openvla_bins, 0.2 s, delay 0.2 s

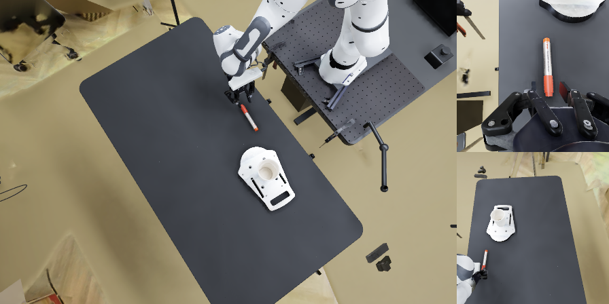R 72 -219 1328, 28 67 68, -87 48 -11, 46. Camera 1284, 0 -25 -97

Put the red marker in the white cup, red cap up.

129 130 131 128 127 128 11
